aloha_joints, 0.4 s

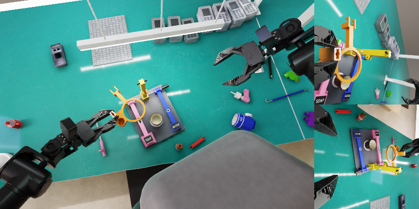R joints -28 -62 25 -96 -23 10 85, 413 -244 221, -8 73 -68, 99 10 0, 82. L joints 29 80 -12 -117 50 -7 -19, 360 192 141, 46 -77 -45, -84 -53 5, 26. Camera 168 51 861, 27 -6 -96, -21 -98 0
[0.508, 1.399, -0.204, -2.049, 0.877, -0.128, -0.335, 0.28, -0.491, -1.080, 0.438, -1.680, -0.400, 0.168, 1.478, 0.89]

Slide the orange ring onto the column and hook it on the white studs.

[0.465, 1.213, -0.174, -2.143, 0.672, 0.055, -0.495, 0.00, -0.491, -1.080, 0.438, -1.680, -0.400, 0.168, 1.478, 0.89]
